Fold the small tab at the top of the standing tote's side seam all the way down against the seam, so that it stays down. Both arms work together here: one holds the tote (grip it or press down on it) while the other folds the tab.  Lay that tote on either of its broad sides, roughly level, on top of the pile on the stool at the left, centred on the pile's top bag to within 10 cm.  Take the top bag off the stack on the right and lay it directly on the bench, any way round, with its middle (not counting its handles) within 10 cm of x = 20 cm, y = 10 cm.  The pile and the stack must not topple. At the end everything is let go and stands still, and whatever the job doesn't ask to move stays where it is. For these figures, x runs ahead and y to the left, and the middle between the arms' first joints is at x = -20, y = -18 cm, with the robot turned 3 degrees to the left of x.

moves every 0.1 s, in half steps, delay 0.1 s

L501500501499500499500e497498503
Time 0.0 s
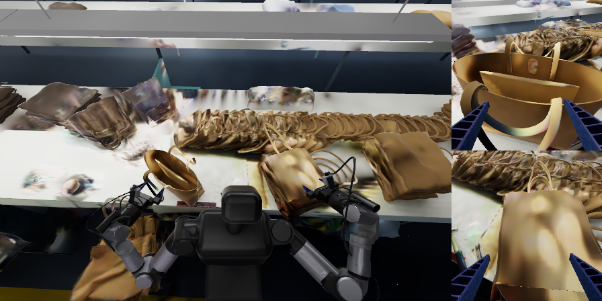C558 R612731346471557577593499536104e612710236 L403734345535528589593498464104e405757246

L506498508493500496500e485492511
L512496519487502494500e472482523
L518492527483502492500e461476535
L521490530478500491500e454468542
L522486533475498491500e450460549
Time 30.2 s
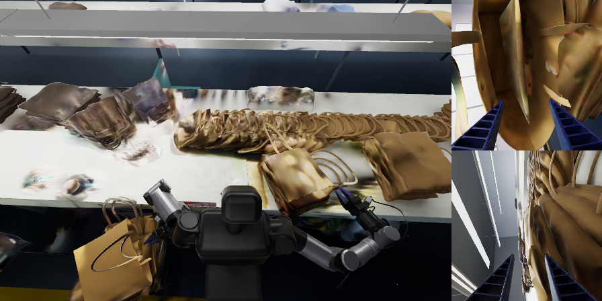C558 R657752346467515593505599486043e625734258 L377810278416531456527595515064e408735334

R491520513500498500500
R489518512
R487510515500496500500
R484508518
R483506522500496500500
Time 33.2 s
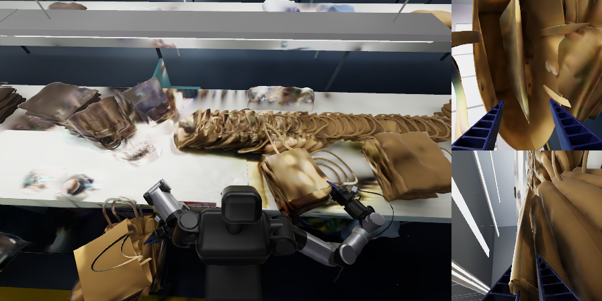C558 R646757359458515589507599486019e626738263 L377810278416531456527595515064e408735334

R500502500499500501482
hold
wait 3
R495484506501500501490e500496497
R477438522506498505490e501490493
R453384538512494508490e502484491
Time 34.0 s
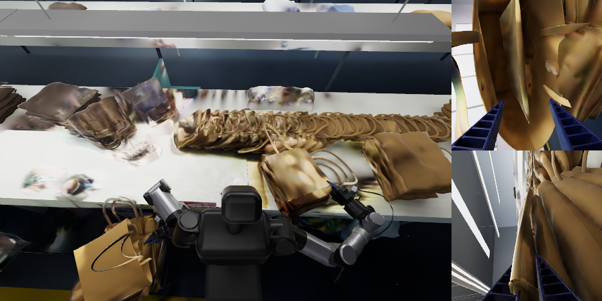C558 R645756360458515589505599485018e626737263 L377810278416531456527595515064e408735334

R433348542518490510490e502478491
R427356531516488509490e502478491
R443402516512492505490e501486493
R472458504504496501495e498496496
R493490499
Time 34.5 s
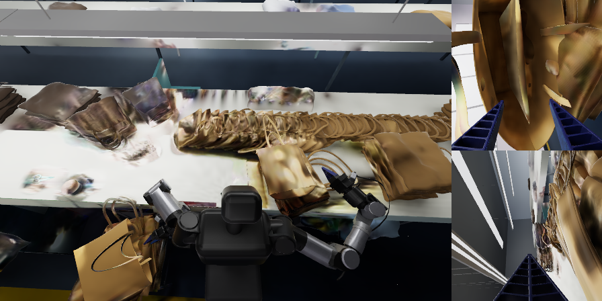C558 R631728367451504587499600494000e627733261 L377810278416531456527595515064e408734334

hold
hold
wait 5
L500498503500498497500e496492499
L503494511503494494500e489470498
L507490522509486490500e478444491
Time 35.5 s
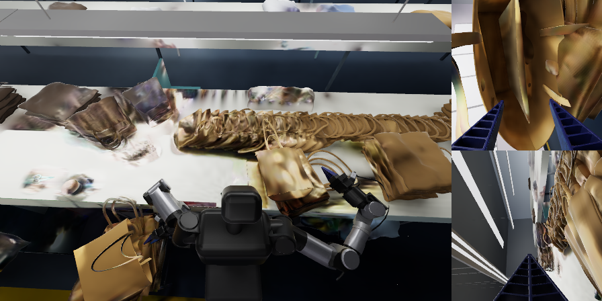C558 R631727367451504587499600494000e626733260 L378809278416532455528595515064e407732333

L515490535513480482500e469420480
L527490545518478474500e463404464
L544496556525478466500e460400446
L563502567532480456500e458404427
L581506583537484447500e457416407
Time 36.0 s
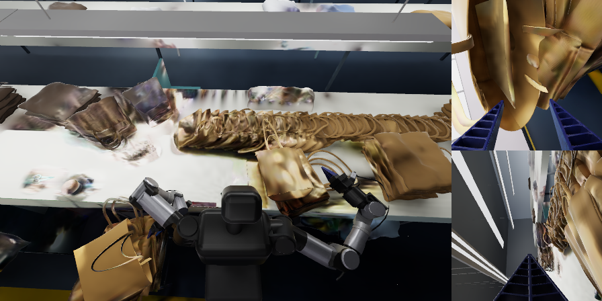C558 R631727367451504587499600494000e626733260 L385808289436557448544582535064e398712324

L597504595542490441500e457438395
L611498607546498439500e460462389
L618488611548506438500e466488391
L618478611549510442500e471510401
L611468604545512449500e477524418
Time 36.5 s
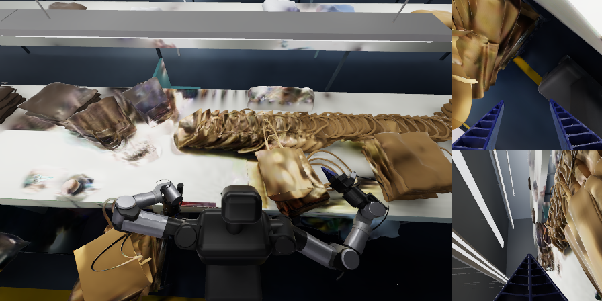C558 R631727367451504587499600494000e626733260 L412807315480595477575530559064e388701298

L594464581537514458500e484532437
L576468565531512469500e488534454
L547478537519506482500e493522475
L518490513508502494500e498508490
L504498501
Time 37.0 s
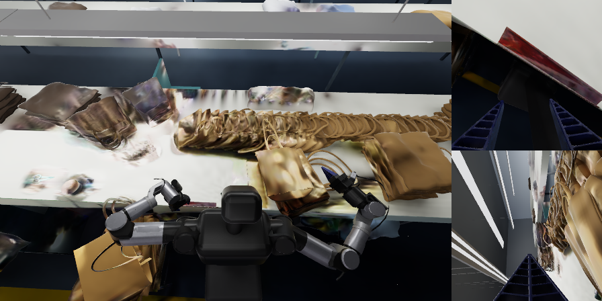C558 R631727367451504587499600494000e626733260 L430800331507600504583492555064e384706285

hold
L500504494
L498504496
L498504496
L498502496
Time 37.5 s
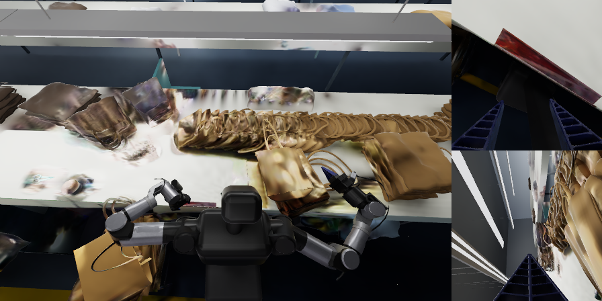C558 R631727367451504587499600494000e626733260 L431799331507600505583491555064e384706284

hold
hold
L501502501e500500500
L503502508503498497500e500502500
L510500522507496493500e498508496
L513502533509490490500e497514492
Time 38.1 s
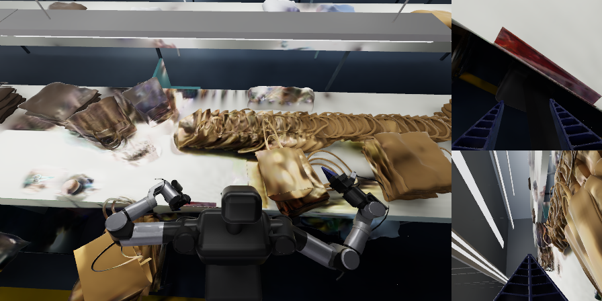C558 R631727367451504587499600494000e626733260 L431800332509599505583490555064e384707284

L519500544513488485500e497520492
L524498554516486482500e497524489
L527498559519486479500e495532490
L533498568520484475500e495538493
L539496573521484473500e497542497
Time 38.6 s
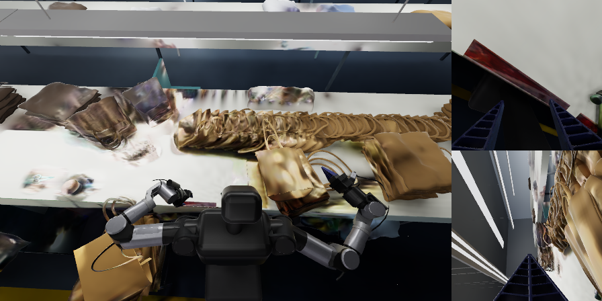C558 R631727367451504587499600495000e626733260 L437801343523596519572471562064e383713282

L544494580523484472500e497548503
L551490584522484469500e499554507
L557486586522486466500e501556514
L566484586522488463500e504558522
L574482585522490463500e507562531
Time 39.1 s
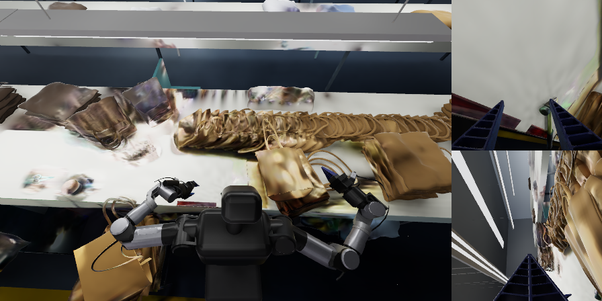C558 R631727367451504587499600495000e626733260 L450800363544580540551441563064e383726283

L582478582521492465500e511562539
L592474577521496465500e515560549
L603470571521500465500e520556556
L611468562519502466500e526552564
L619466553518506468500e532546572
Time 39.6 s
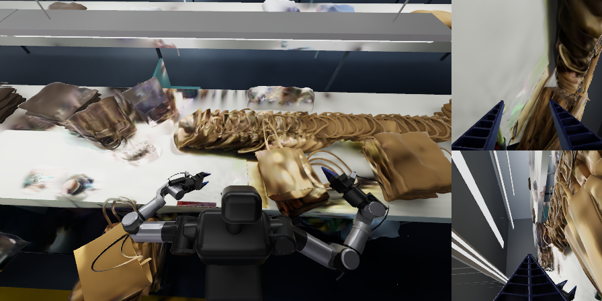C558 R631727367451504587499600495000e626733260 L473795382563554555525418552064e387741294

L625466540517512469500e537538579
L628464528517514475500e543530581
L627464517517516478500e546520584
L629464503517520481500e548510584
L623470492516520485500e553504582
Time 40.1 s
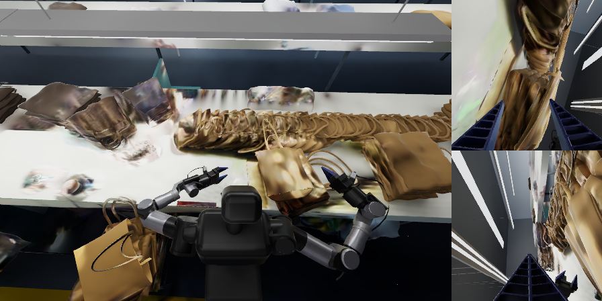C558 R631727367451504587499600495000e626733260 L505787389580528554507408538064e397749313

L619470481516522488500e555496576
L609476471518524489500e557482578
L597480469518524495500e556474572
L589486461518524498500e556474564
L576488460518524498500e554470557
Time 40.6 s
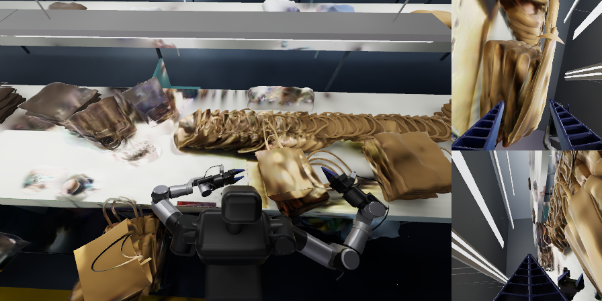C558 R631727367451504587499600495000e626733260 L532781382591513539504403523064e410748331

L563494460517524499500e552468550
L552496463517520502500e548466543
L542498468516518503500e543466536
L534500471514518502500e540468530
L524500479513514504500e534472525
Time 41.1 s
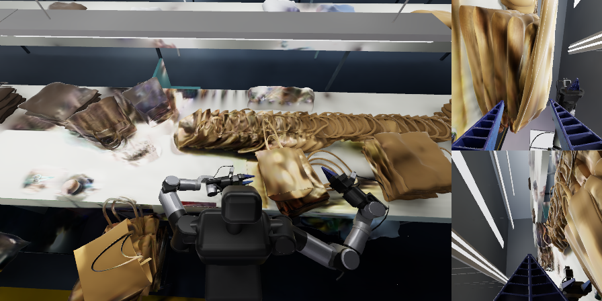C558 R631727367451504587499600495000e626733260 L546781372597508524506401509064e422741341

L518500483510512504500e526476518
L514496488509508502500e521480513
L510496495507504501500e513488509
L506496500e507492504
L504496501
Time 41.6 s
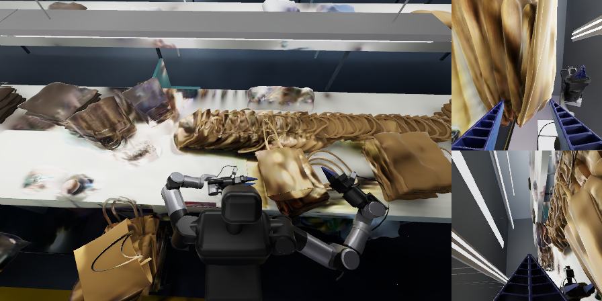C558 R631727367451504587499600495000e626733260 L549781368598509517508400502064e427737345

L503494503
L503494503
L501494501
hold
hold
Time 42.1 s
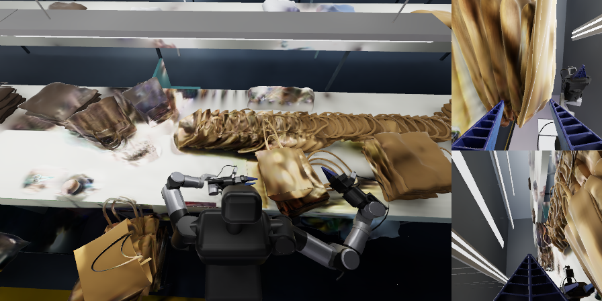C558 R631727367451504587499600495000e626733260 L549781368598509517508400502064e428736345

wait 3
L512500505501502499496
L523498510504502498500
L526498516506502500500
L525498517504502498500
L525498517505502497495e523516504
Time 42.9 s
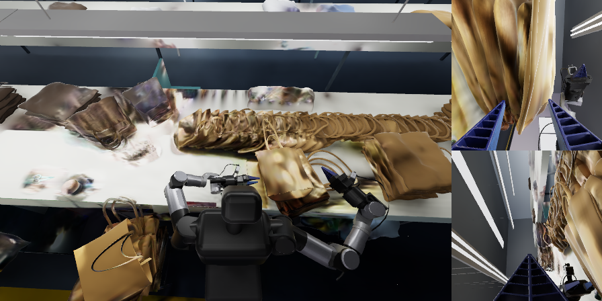C558 R631727367451504587499600495000e626733260 L554781370599507515507400499060e432737347

L525502514505502497495e521518500
L524504516
L521508513501500499500
L512504511
L512502511503500500495
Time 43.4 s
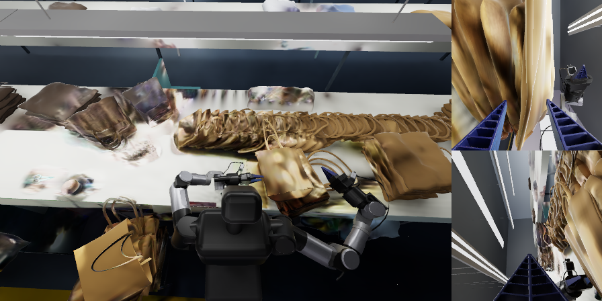C558 R631727367451504587499600495000e626733260 L560780373599504514505400495056e438739348

L515500511504500498495
L519500509
L515500511503502500500
L513498509504502498500
L513500509e511514497
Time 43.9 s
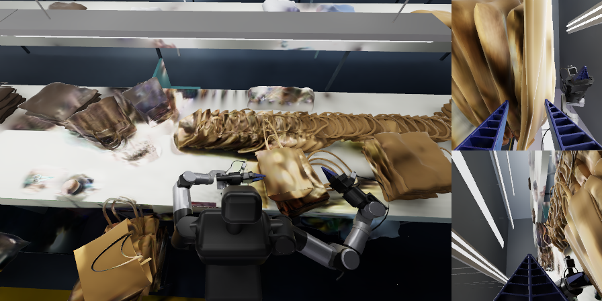C558 R631727367451504587499600495000e626733260 L564780375599503513504400493051e443740348

L510500507e507514495
L509500508500500497495
L507502507501500499495
L509502505
L509500505
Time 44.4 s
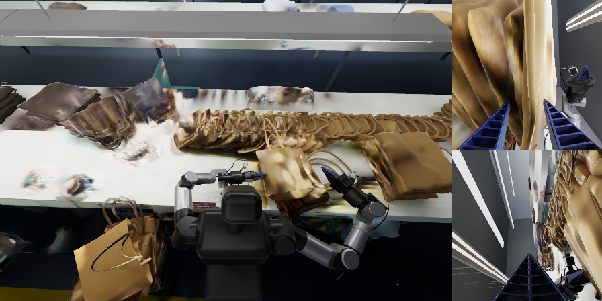C558 R631727367451504587499600495000e626733260 L566780377599502512504401490047e446741348

L509498505
L509498505501500499500
L507498504
L507498504503502497500
L509498505
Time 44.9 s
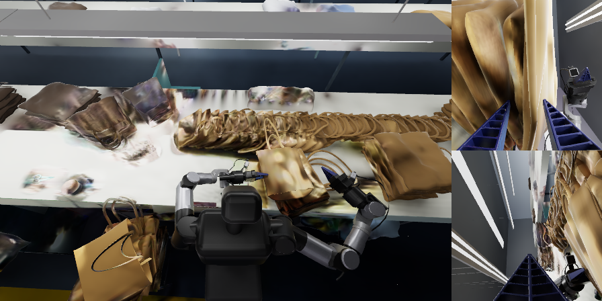C558 R631727367451504587499600495000e626733260 L568780377599501512503401490047e448742348

L509498505
L507498507
L509498505
L509498505503500500500e505510497
L506498503e501512496
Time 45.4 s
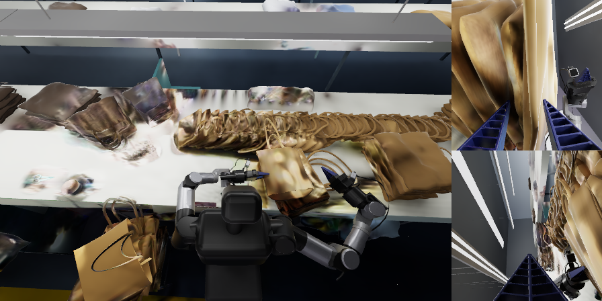C558 R631727367451504587499600495000e626733260 L570780378599501511502401488046e450743348

L500498503500498497460
L499504501499498499460
L499504501497500500466
L497506500497500500466
L499506501500500500467
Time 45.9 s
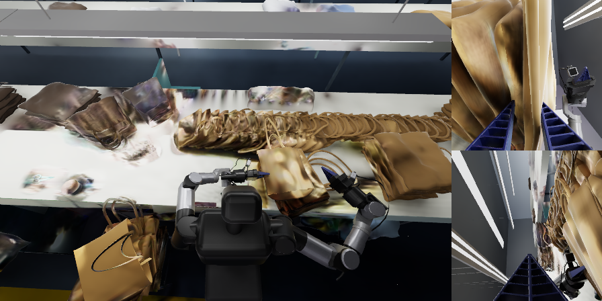C558 R631727367451504587499600495000e626733260 L571779379599500511501401487034e451743348

L499504501
hold
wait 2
R501490499500500500521 L497490500
R504480496500500500521 L496478499
R504474496500500500514 L496468502
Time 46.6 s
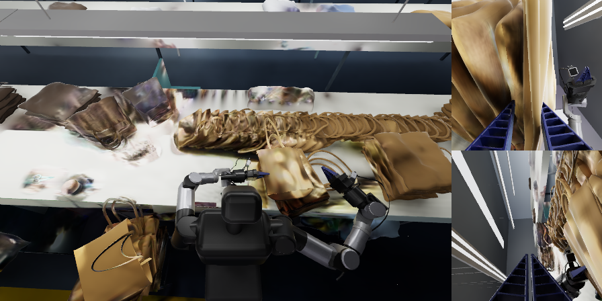C558 R631726367451504587499600495012e626733260 L570779379599500511502401488034e450743348

R504474496 L499460501
R504476496 L501458501
R507478495500500500521e502500507 L503456497
R507476495500500500521e503500508 L503454497
R504472496501500499512 L501450499
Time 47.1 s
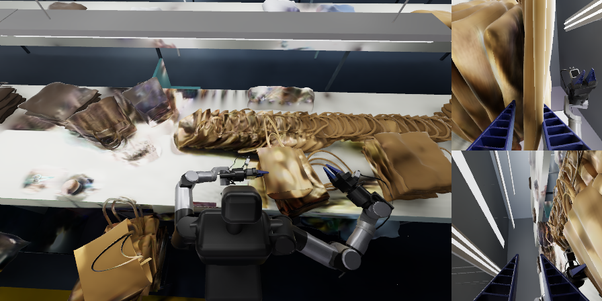C558 R632720366451504587498600495034e627731261 L569774379599502512503401489032e446739349

R504474496 L501452499
R505478497 L503454497
R507478495500500500521 L501456496
R504474496500500500521 L498454496
R504474496500500500511 L498452496
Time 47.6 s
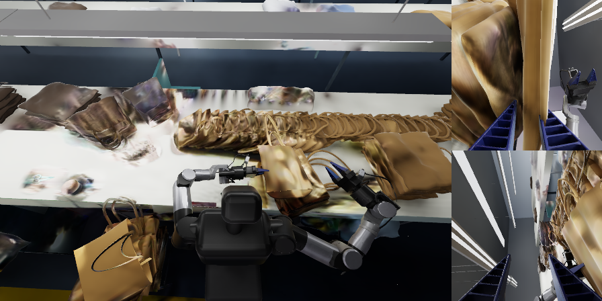C558 R633713364451503587499600495055e628729262 L567767379599502512503401488029e443735350

R504474496 L498450496
R505478497 L500452494
R505476497500502500521 L500450494
R505474494500502500521 L498450493
R505474494500500500512 L497446495
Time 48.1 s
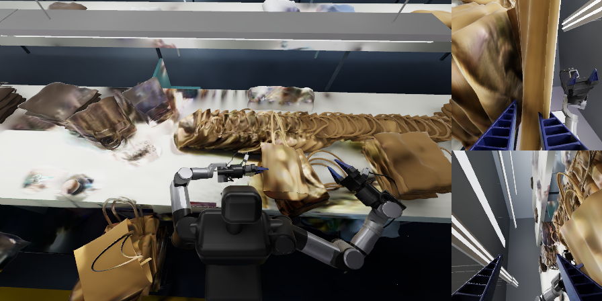C558 R634707363451503587499600496076e628726262 L565761379599502512504401488028e440731350

R504474496 L497448495
R505476497 L498452493
R503486500 L503462494
R501496501 L505472494
L507476495
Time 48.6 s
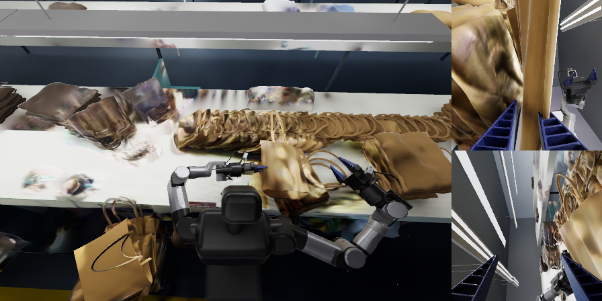C558 R635702362451503587499600496082e629723263 L563756379599502512503401488028e437727350

L507478495
L505478497
L505476497
L504482496
L503490497
L501496499
